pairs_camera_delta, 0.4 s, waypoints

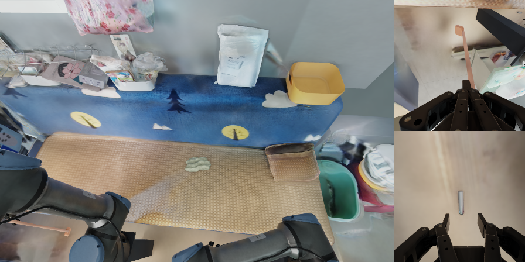R 73 747 1189, 4 48 87, -27 85 -46, 52. L -754 376 813, 27 88 38, 94 -17 -29, 1. Camera 1510, -5 -49 -87

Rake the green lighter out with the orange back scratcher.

R: position x=+0 y=+0 z=+0 rotation rx=-0.1 ry=+0.0 rz=+0.0 grip=-1 | L: position x=+25 y=+188 z=+134 rotation rx=+7.9 ry=-3.4 rz=-35.6 grip=-1
